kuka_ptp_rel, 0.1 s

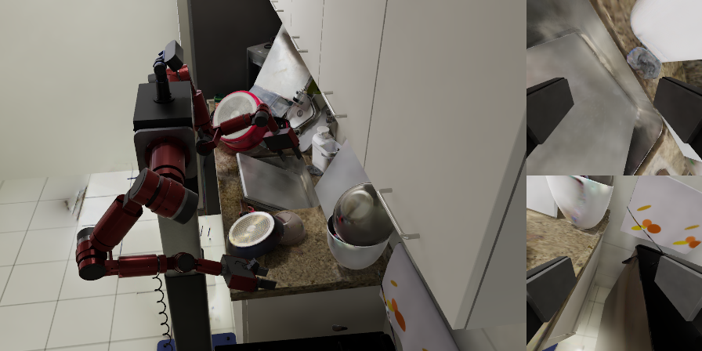R joints 52 -91 77 115 -49 -15 -154, 285 -432 282, 92 1 -40, 14 -95 29, 77. L joints -103 -97 102 -101 4 86 -66, 523 389 211, 48 -10 -87, 69 -57 44, 78. Camera 109 -1553 1459, 12 82 -56, 99 -14 0

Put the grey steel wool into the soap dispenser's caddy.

L: PTP_REL {A1 1.06, A2 -0.59, A3 -0.32, A4 1.53, A5 1.53, A6 -5.24, A7 -4.12}
L: GRIP(77.6)
